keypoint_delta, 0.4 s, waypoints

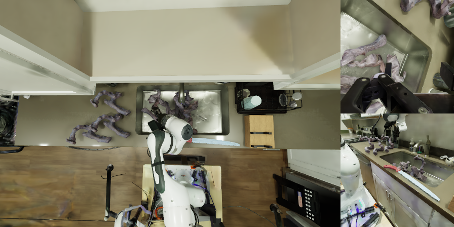R -151 939 83, -55 77 30, -37 -56 75, 71. Camera 1150, -6 99 10, 100 6 0

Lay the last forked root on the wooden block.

R580526495488493509504496506
